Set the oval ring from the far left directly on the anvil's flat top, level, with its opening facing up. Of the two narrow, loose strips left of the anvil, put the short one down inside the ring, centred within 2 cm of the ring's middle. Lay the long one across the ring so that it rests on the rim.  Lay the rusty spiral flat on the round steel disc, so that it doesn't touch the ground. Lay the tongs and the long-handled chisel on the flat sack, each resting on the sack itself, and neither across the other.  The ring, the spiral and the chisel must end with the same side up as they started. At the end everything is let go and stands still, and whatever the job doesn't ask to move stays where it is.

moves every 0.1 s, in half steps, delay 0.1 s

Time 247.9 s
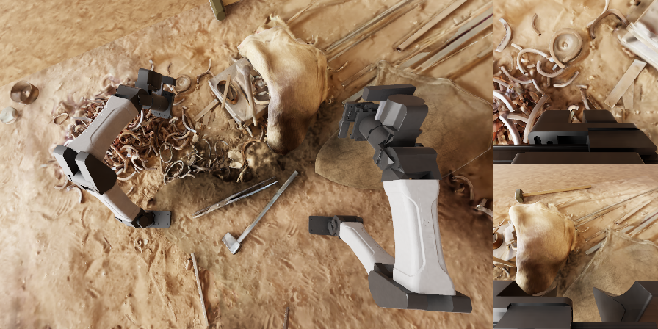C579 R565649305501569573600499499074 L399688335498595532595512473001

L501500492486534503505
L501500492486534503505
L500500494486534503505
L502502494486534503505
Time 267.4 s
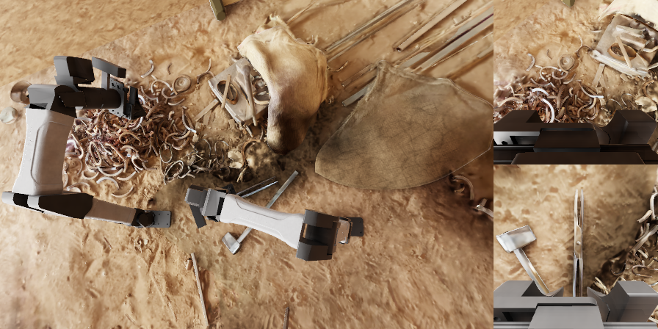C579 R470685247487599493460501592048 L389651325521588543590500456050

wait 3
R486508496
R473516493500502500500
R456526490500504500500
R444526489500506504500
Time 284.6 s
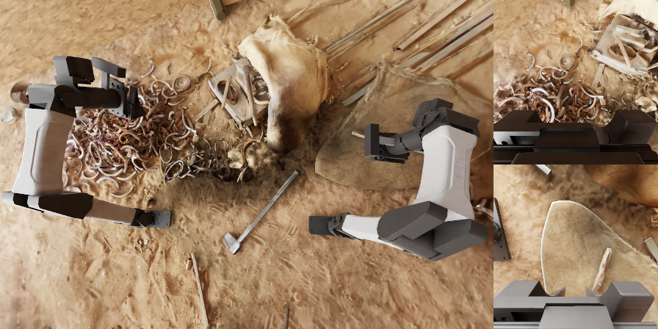C579 R598675284483599500508501600040 L389651325521588543590500456050

R422478448504484495500
R423480446504486495500
R425480447504488495500
R425482447504490495500
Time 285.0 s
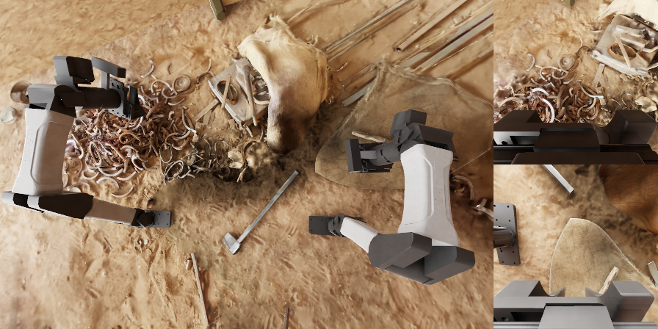C579 R585674277485599499495500600040 L389651325521588543590500456050

R426484445502490496500
R425486442502492496500
R427488441502494496500
R428488439502494496500
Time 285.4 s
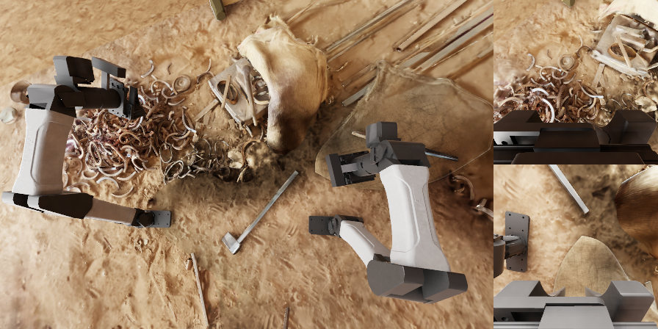C579 R572673271487599498483499599040 L389651325521588543590500456050

R430488440501496498500
R432490441499496497500
R434490440499498497500
R435492438500498496500
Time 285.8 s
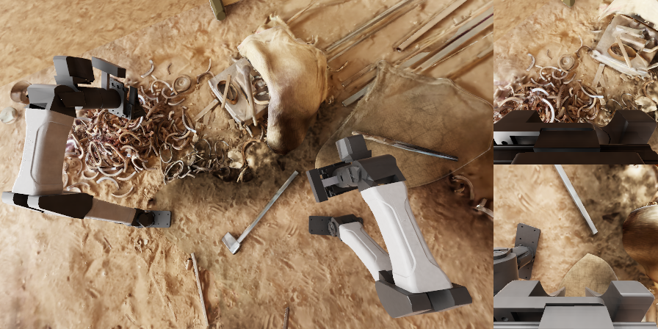C579 R559673264488599497471499596040 L389651325521588543590500456050

R437492439502500496500
R439492439502500496500
R442492443501502498500
R443492445503504499500
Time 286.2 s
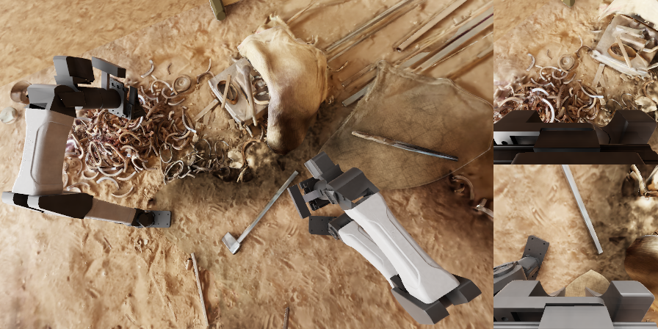C579 R546672256491600496460501592040 L389651325521588543590500456050

R440492451503504499500
R434492455504502500500
R428492461504502500500
R421488467507500505500
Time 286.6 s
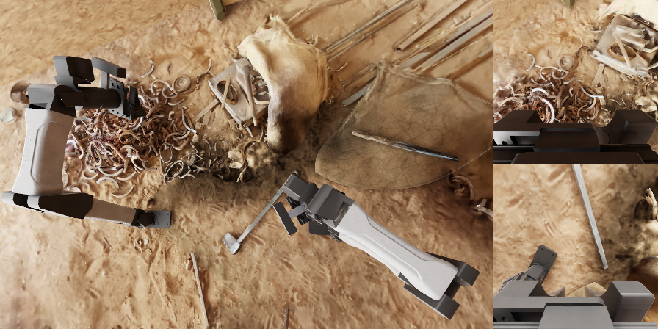C579 R537673247497600493452504588040 L389651325521588543590500456050

R413484470509500508500
R410484471509500510500
R409488468509498510500
R409492468506498511500
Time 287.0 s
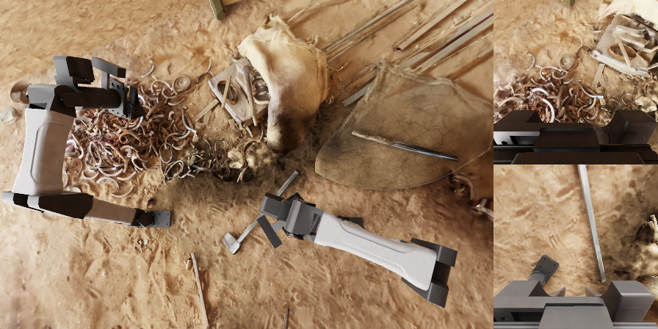C579 R526673240501600494445505583040 L389651325521588543590500456050

R408496466506496511500
R408498466504494510500
R406502465503492512500
R407504463503492512500
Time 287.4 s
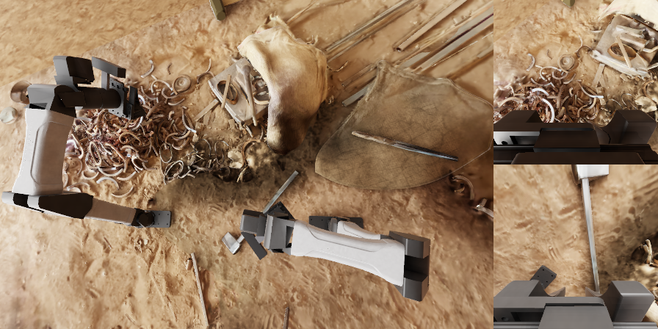C579 R515675235502600495439505579040 L389651325521588543590500456050

R407508463503492512500
R405510462503490512500
R409512464502490512500
R416512467502492512500
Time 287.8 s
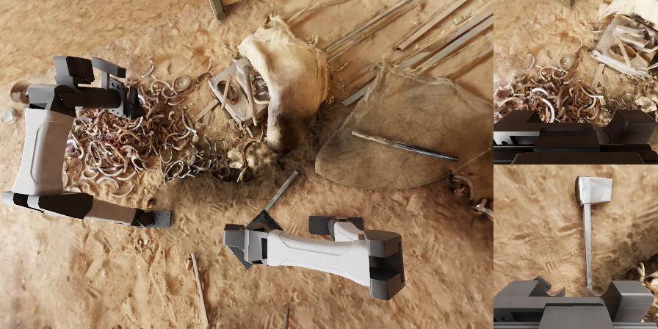C579 R502680228504600496431505572040 L389651325521588543590500456050

R431506473502496512500
R440502477502496512500
R448500480502498512500
R449498481502498512500
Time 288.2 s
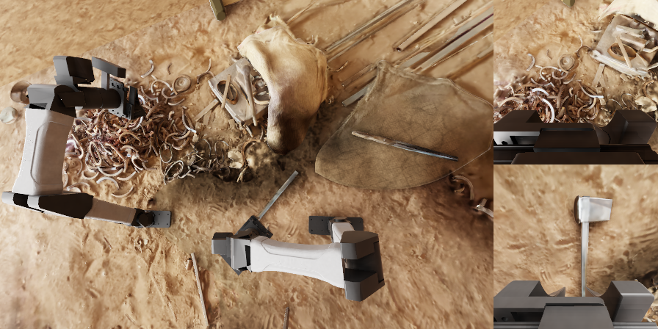C579 R494683224504600497427505568040 L389651325521588543590500456050

R453498482500498511500
R459496485500498511500
R462494486500500511500
R464494487500498511500
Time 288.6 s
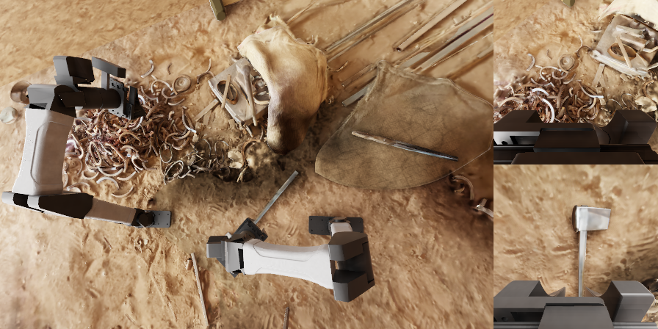C579 R490685223504600497425505567040 L389651325521588543590500456050

R462494486500498511500
R462494486500498511500
R466492488500500511500
R470488489500500511500
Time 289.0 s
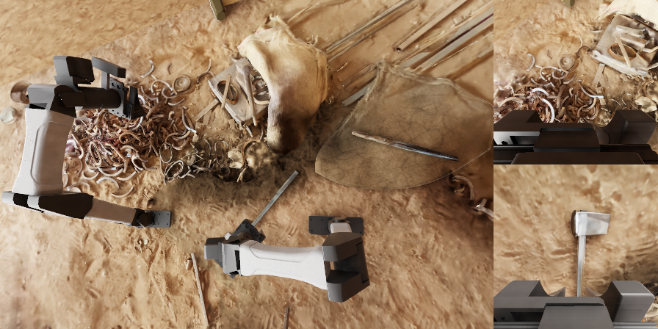C579 R488687222504600497425505566040 L389651325521588543590500456050

R475486492501500509500
R477486492501500509500
R479488493501502509500
R481488494499502508500
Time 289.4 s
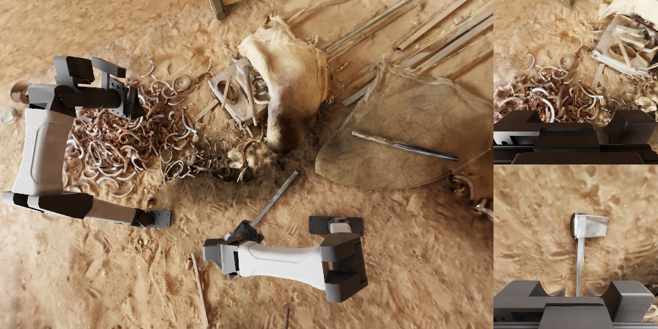C579 R487687221503600498424504565040 L389651325521588543590500456050

R483488495499502508500
R488492497
R494496498
hold
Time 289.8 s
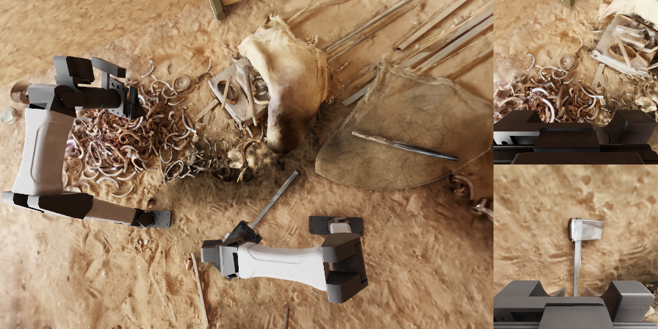C579 R485685221500600497424502565040 L389651325521588543590500456050

hold
hold
R495510496
R492522494500504500500
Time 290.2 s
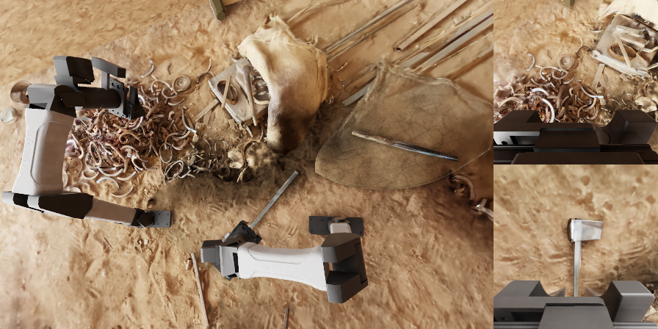C579 R485685221500600497425502566040 L389651325521588543590500456050

R490536493
R491548492501506498500
R496550494
R503550497
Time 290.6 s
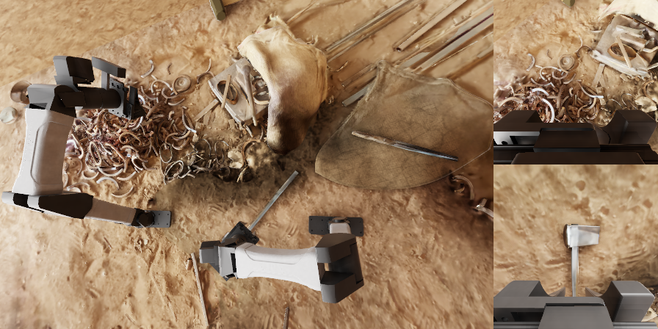C579 R482689219498600497426500567040 L389651325521588543590500456050

R511546500500504494500
R514544504500502494500
R516540504500502494500
R518538503501500492500
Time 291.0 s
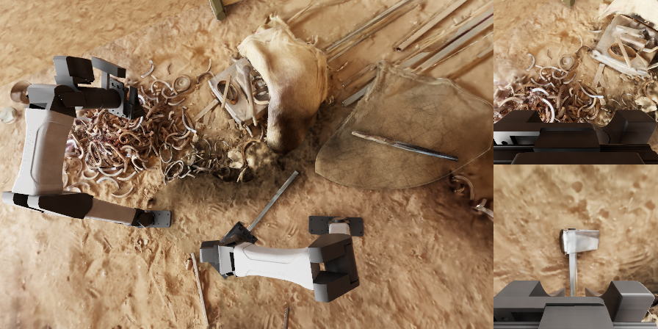C579 R480693218496600497427499568040 L389651325521588543590500456050

R518538503501500492500
R518538503501500492500
R520538504501500492500
R520538504501500492500
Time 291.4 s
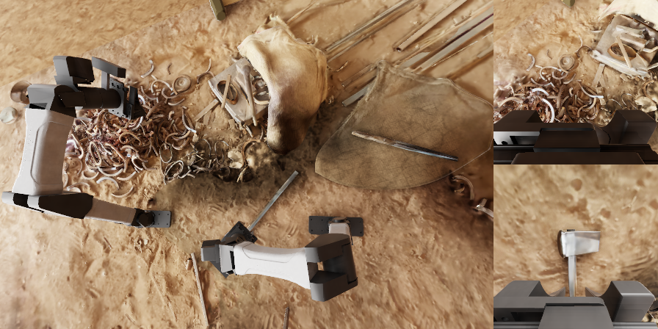C579 R480695218496600497427499568040 L389651325521588543590500456050

R520532504501500492500
R522528505501500492500
R522524505502500490500
R522522505502500490500
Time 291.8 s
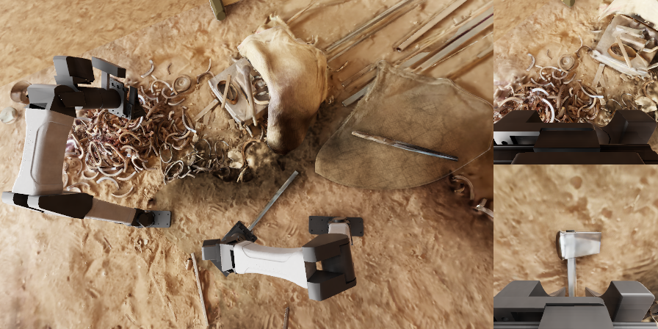C579 R480697218495600497427499568040 L389651325521588543590500456050

R524520506502500490500
R522520505502500490500
R520516504501500492500
R514512504500500494500
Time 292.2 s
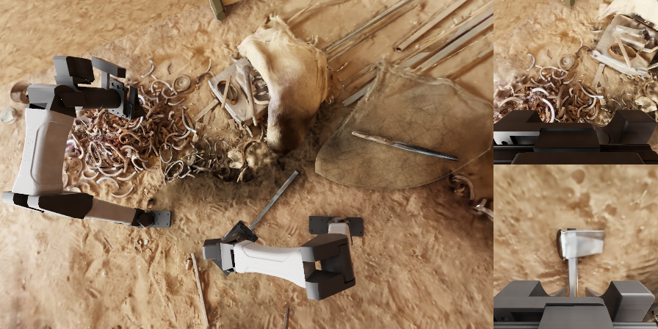C579 R481699219498600497427500568040 L389651325521588543590500456050

R510504502
hold
hold
hold
R501498503500500500460
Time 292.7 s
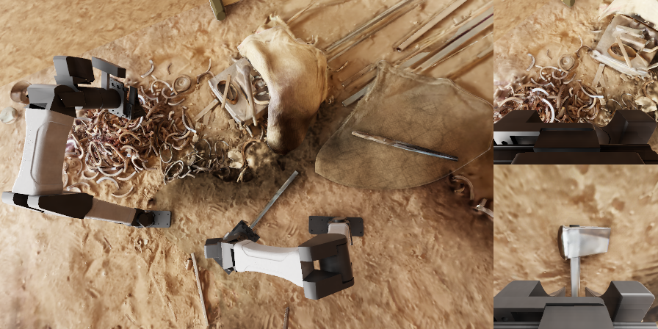C579 R482700219500600498427501568040 L389651325521588543590500456050

R501498503500500500460
R499498502500500500475
R503498499498500499484
R503498499498500499484
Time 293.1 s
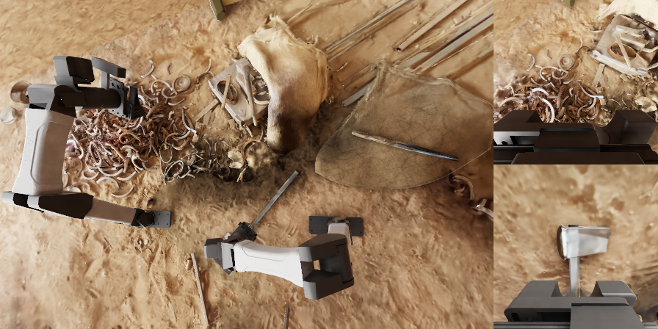C579 R482700219499600498427501568016 L389651325521588543590500456050

R503498499498500499484
R502498496
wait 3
R502480501
R503462499
R501434498
R499404497
R500380504
R497366512501502509490
R518372529502508512490
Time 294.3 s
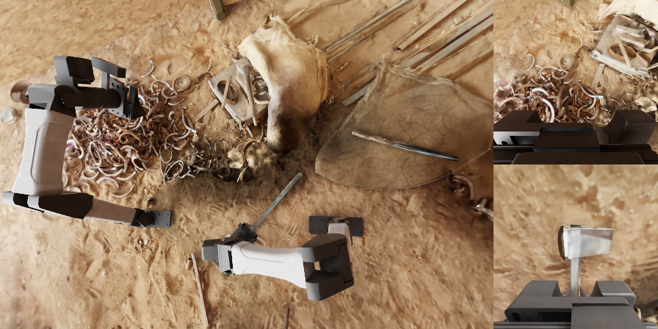C579 R484694218504600497427505568015 L389651325521588543590500456050

R541378546502512512490
R556384556502516510490
R569406564503516508490
R579432564502514505490
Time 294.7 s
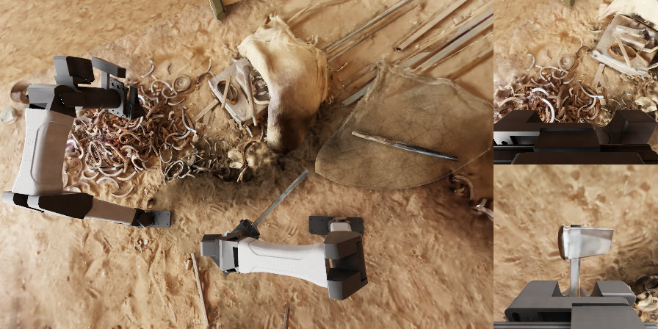C579 R486684223501600496431504572015 L389651325521588543590500456050

R584450564504514502490
R581454565504514502490
R571452563504512506490
R567450563504510510490
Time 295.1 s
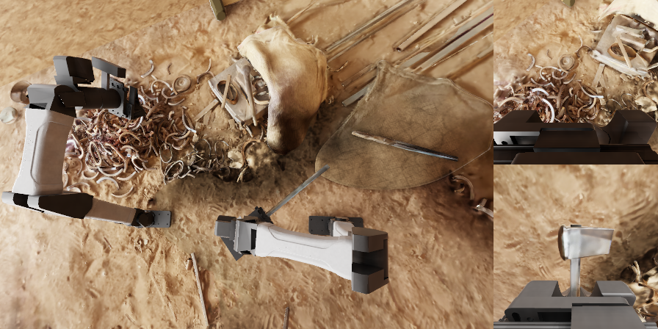C579 R498680232503600496439505579015 L389651325521588543590500456050

R568450561504510510490
R569454562505510509490
R572458561504510506490
R575460560504510506490
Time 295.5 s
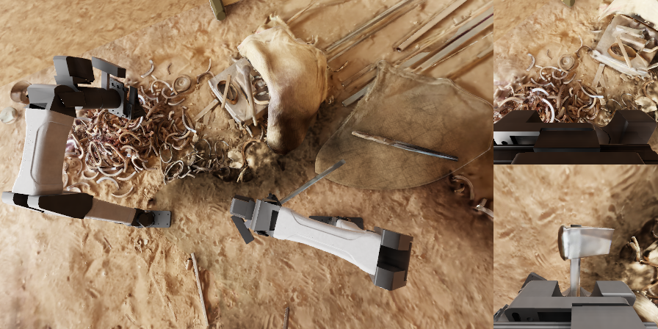C579 R510678244501600496448504586015 L389651325521588543590500456050

R575460558504508506490
R574462555506508507490
R574462555507508505490
R572466555507506505490
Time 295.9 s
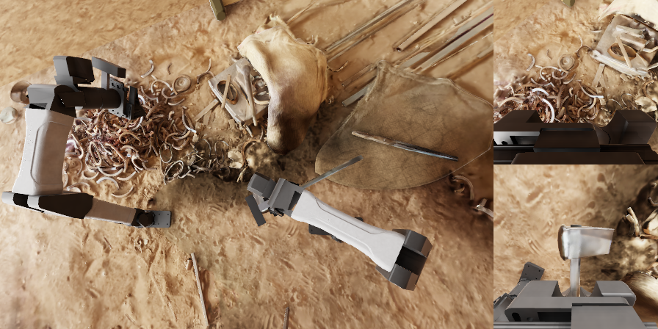C579 R519676252500600495456504590015 L389651325521588543590500456050

R574466555507506505490
R575468553507506505490
R576468552507506503490
R574470551509504504490
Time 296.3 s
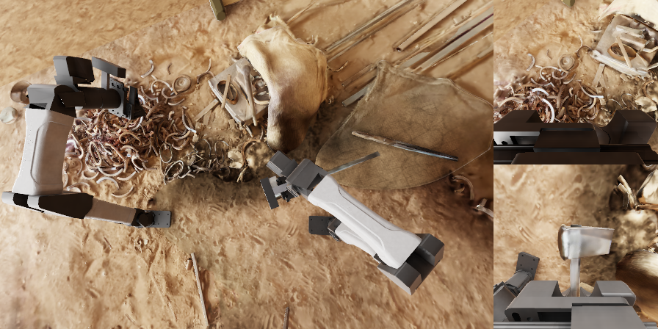C579 R532675262499600495467505594015 L389651325521588543590500456050

R574470551509504504490
R574470551510504502490
R576470552512504503490
R573470553513504501490
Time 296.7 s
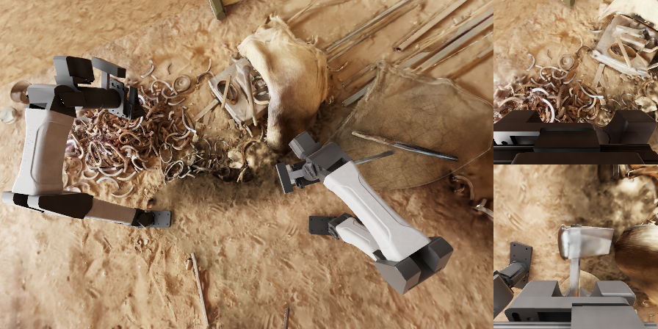C579 R544675270498600494475505597015 L389651325521588543590500456050

R574470555513504501490
R573470559513504501490
R573470563513504499490
R570470571513504499490
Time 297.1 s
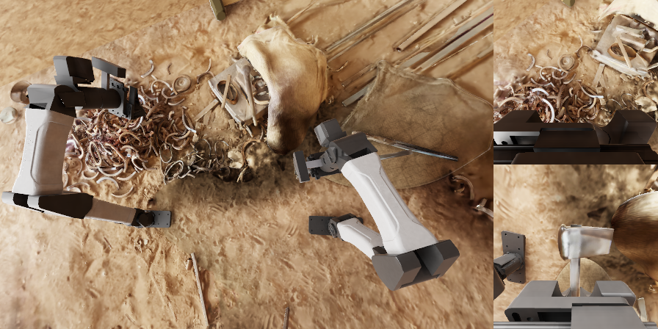C579 R557676275497600494484505599015 L389651325521588543590500456050

R569468577518504499490
R571466578520504500490
R575466579520506498490
R577466580520506498490
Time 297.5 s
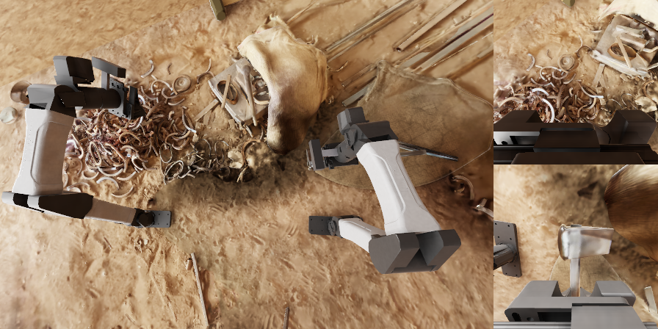C579 R569677281495600493491507599015 L389651325521588543590500456050

R579468585521506496490
R581468586524506495490
R583468585524506495490
R585466586525506493490
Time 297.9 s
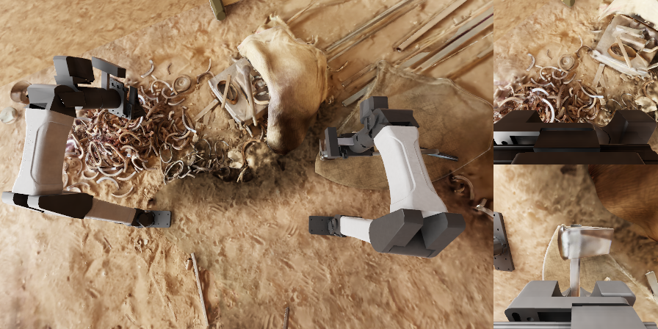C579 R580678288494600493499507600015 L389651325521588543590500456050

R588466585525508493490
R590466586525508491490
R590466584525508491490
R593464583525508491490
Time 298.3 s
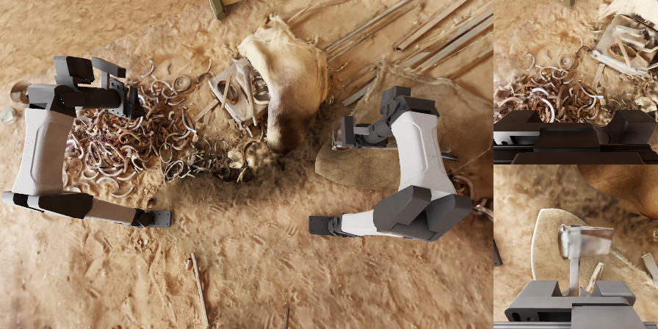C579 R592680295493600494507506600015 L389651325521588543590500456050

R595462584524510490490
R596462582524510489490
R597460578523510488490
R595460573522510490490
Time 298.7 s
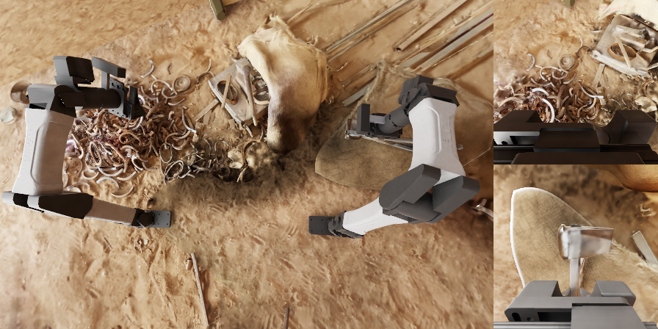C579 R605682303493600498515503599015 L389651325521588543590500456050

R596460571520510489490
R596458567520510489490
R595458562517510490490
R591460558515510489490
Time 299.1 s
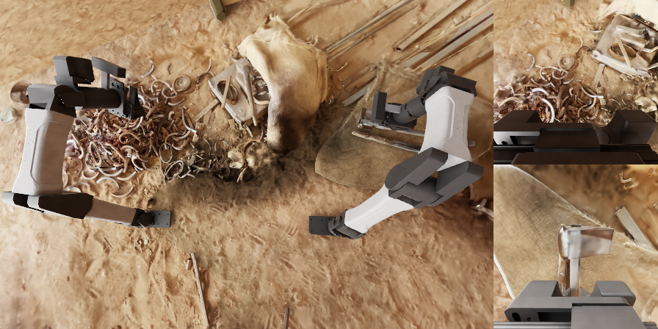C579 R618684312493600502522500598015 L389651325521588543590500456050

R588462554515510489490
R575472545515508489490
R563482535513506490490
R542484524513504490490
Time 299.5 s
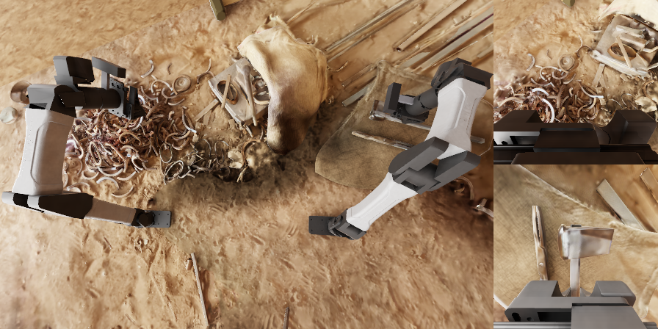C579 R629687318494600504528498596015 L389651325521588543590500456050

R531482524513502490490
R525480524515500489490
R525486524516500487490
R525494524516500487490
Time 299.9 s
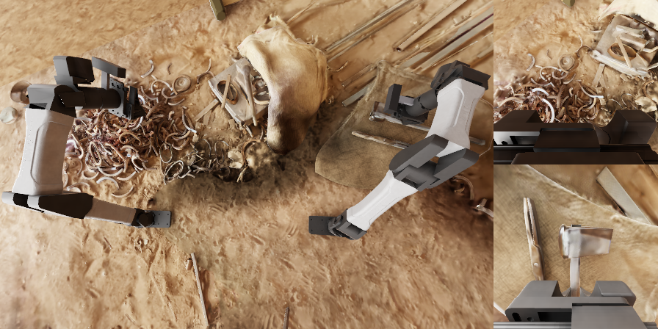C579 R631691318493600502529500596015 L389651325521588543590500456050

R524490525516500487490
R527476529519500486490
R527472529519500486490
R527472529519500486490
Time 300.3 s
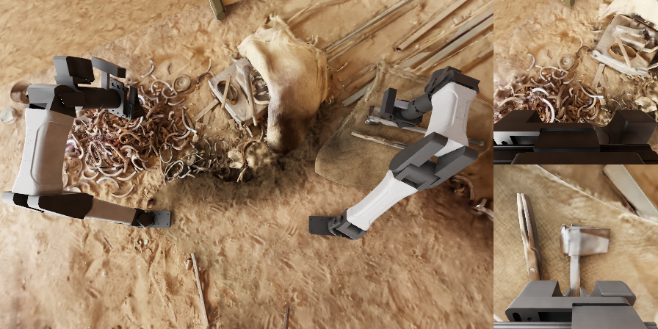C579 R630696317492600501529501596015 L389651325521588543590500456050

R527474529519500486490
R527476529519500486490
R527480529518500488490
R527484529518500488490
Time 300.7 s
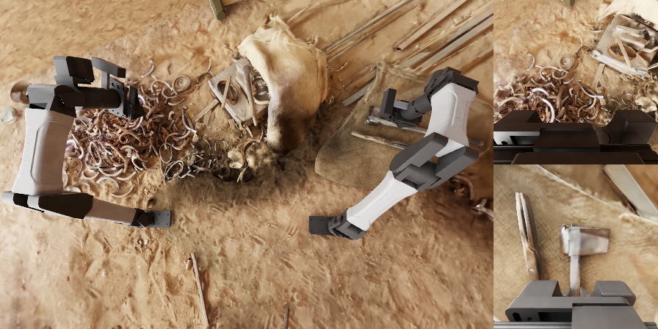C579 R630696317493600502529501596015 L389651325521588543590500456050

R527488529516500487490
R527492529516500487490
R527496529516500487490
R527496529516502487490
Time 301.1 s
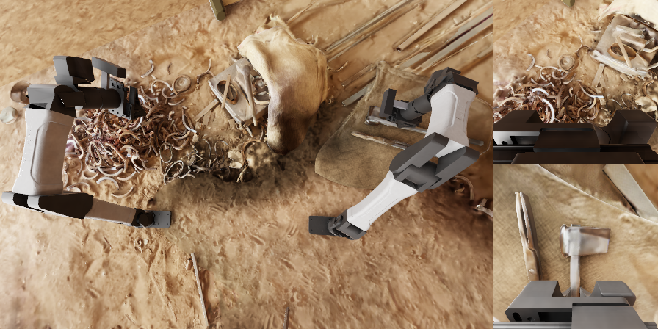C579 R630696317493600502529500596015 L389651325521588543590500456050

R527496529515500489490
R527496529515500489490
R527496529515500489490
R527496529515500489490
R527496529515500489490
R527496529515500489490
R527496529515500489490
R513496514507500494490
R500496500500500500490
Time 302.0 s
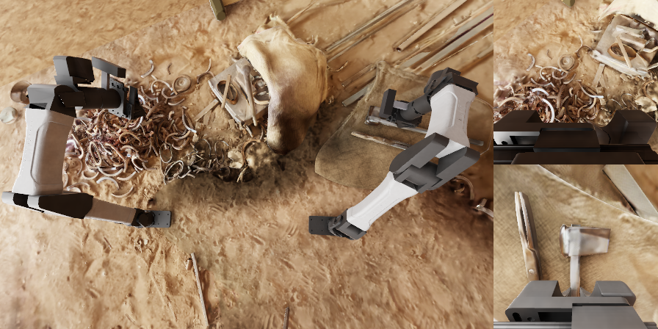C579 R630696317494600503529499596015 L389651325521588543590500456050

R502496501500500500525
R502496501500500500525
R503496499500500500523
R504496502
R506496502
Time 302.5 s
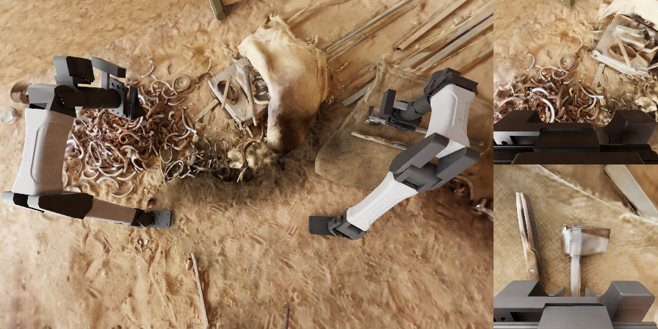C579 R630696317493600503529500596041 L389651325521588543590500456050

R506496502
R506496502
R507490505
R507484505
R508474508
R508470506
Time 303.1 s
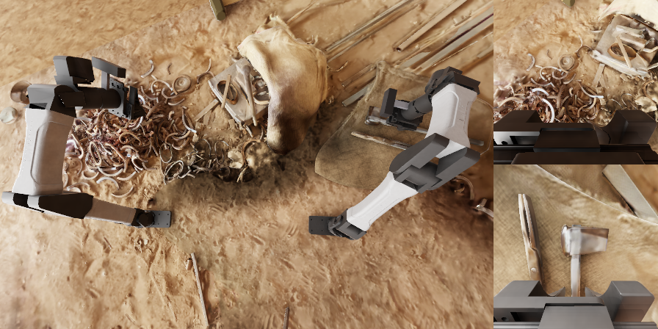C579 R630695317494600503529499596040 L389651325521588543590500456050

R506466502
R503466499
R499468493
R497466488
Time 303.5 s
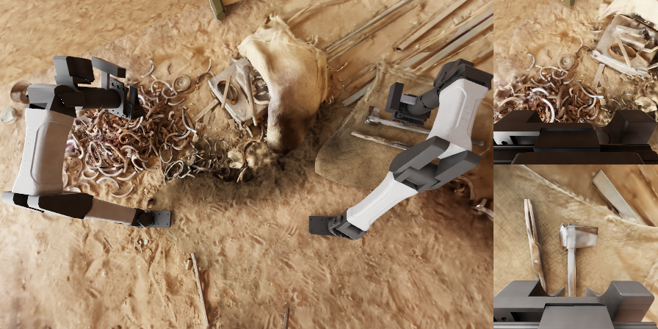C579 R631687319495600505529496596040 L389651325521588543590500456050

R491468481498502499500
R487470475502506496500
R481458468508508492500
R483430473519512486500
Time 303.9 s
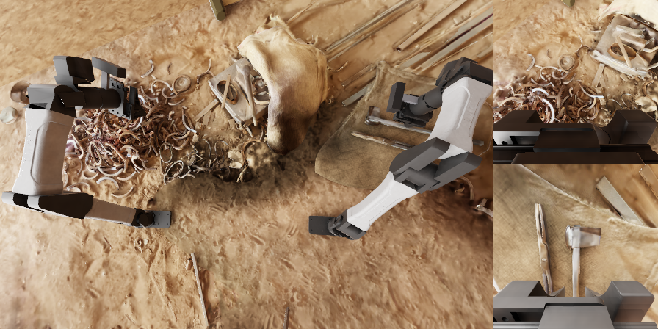C579 R629685315493600501530501596040 L389651325521588543590500456050

R487400484531516478506
R492390488537518474506
R493400486535518474506
R490414487532518476500
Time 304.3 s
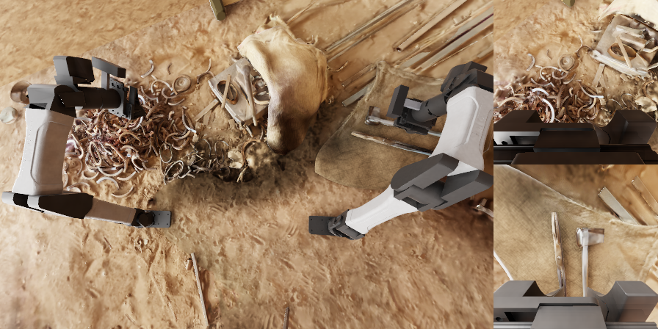C579 R626676309497600508535494594046 L389651325521588543590500456050

R492434494526514480500
R494446500523512482500
R498462506517508485500
R501472507514506488500
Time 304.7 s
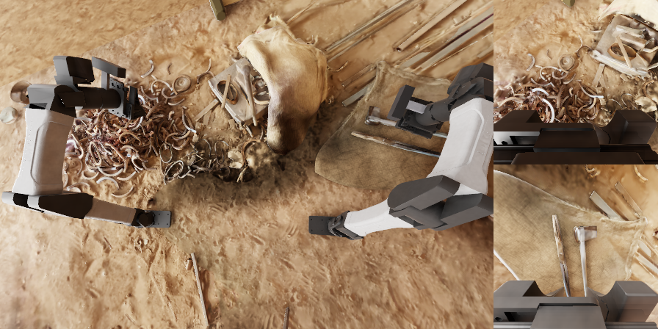C579 R623667305505598519540481590046 L389651325521588543590500456050

R504476510511504489500
R502478510510504491500
R501480507508504491500
R501480507508502492500
